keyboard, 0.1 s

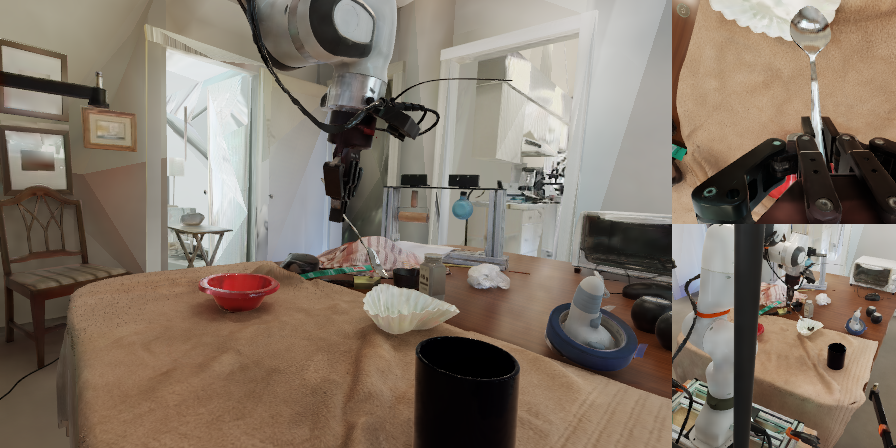R 5 40 599, -12 99 8, -35 4 -94, 13. Camera 239, 0 9 100, 100 -4 0

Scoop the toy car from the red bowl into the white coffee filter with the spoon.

> a8 f5 s7 k1 l3 x13
